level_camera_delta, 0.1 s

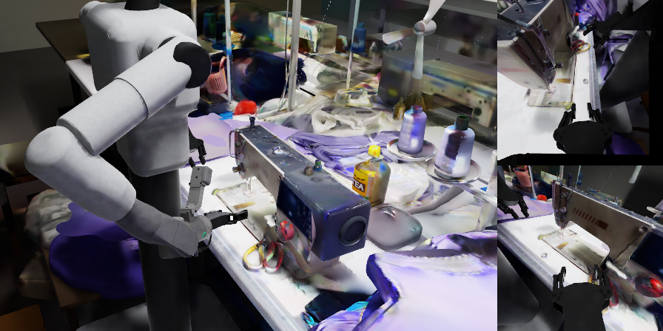R -40 693 1014, 47 32 82, 88 -28 -39, 68. L -152 688 1280, 45 61 -65, -82 0 -57, 29. Camera 795, 0 48 88, 100 0 0

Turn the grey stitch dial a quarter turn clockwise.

R523491453494521485504 L500500500500500500499
